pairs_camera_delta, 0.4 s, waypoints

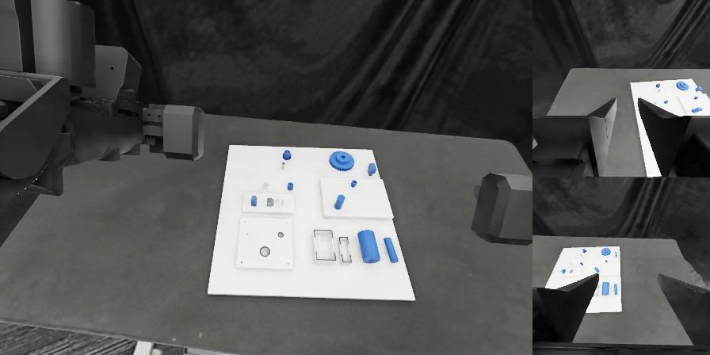R 296 21 326, 4 -20 98, 100 7 -2, 86. L -164 -75 408, 7 -23 97, 99 9 -5, 30. Camera 547, 2 -62 -78

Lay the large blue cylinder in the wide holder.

R: position x=+0 y=+0 z=+0 rotation rx=+0.0 ry=+0.0 rz=+0.0 grip=+1 | L: position x=-36 y=+54 z=-59 rotation rx=-1.2 ry=-1.2 rz=-1.9 grip=-1
